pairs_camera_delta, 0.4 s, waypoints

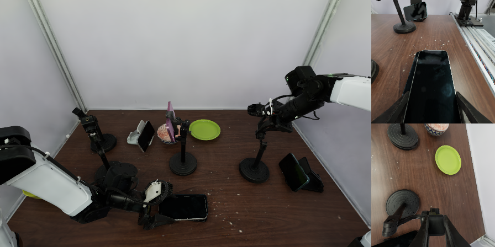R 273 11 633, -44 43 79, 12 -84 52, 22. L -45 264 549, 89 33 31, 4 62 -78, 71. Camera 583, 0 -77 -63

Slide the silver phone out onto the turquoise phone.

R: position x=+0 y=+2 z=+0 rotation rx=-0.6 ry=-0.6 rz=+0.8 grip=-22 | L: position x=+1 y=+1 z=-1 rotation rx=+0.1 ry=+0.3 rz=+0.1 grip=-41
